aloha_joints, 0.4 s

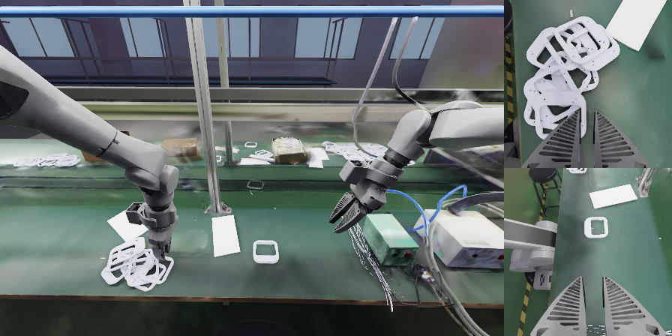R joints 44 -71 -129 -103 37 -17 62, 336 -238 161, 0 41 -91, 100 0 0, 32. L joints -47 35 155 -108 136 -36 31, 334 320 26, 8 19 -98, 99 -15 5, 23. Base. Camera -117 24 627, 86 0 -51, 0 -100 0
[-0.823, 0.619, 2.703, -1.886, 2.380, -0.636, 0.533, 0.19, 0.777, -1.240, -2.248, -1.790, 0.645, -0.300, 1.087, 0.27, 0.000, 0.000, 0.000]

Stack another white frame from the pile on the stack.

[-0.810, 0.630, 2.689, -1.878, 2.394, -0.646, 0.557, 0.00, 0.777, -1.240, -2.248, -1.790, 0.645, -0.300, 1.087, 0.27, 0.000, 0.000, 0.000]
